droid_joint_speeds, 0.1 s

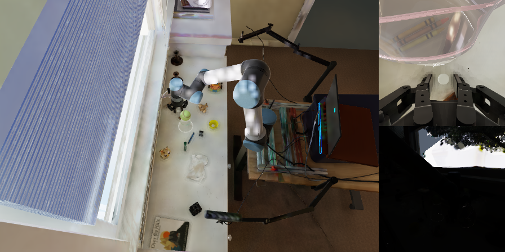R joints -204 -71 114 -132 -90 47, 534 -94 20, 0 0 -100, -95 -31 0, 34. Camera 397 728 1404, 3 -46 -89, -100 -8 0

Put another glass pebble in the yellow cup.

[0.00, -0.04, -0.03, 0.07, 0.00, 0.00, 1.00]
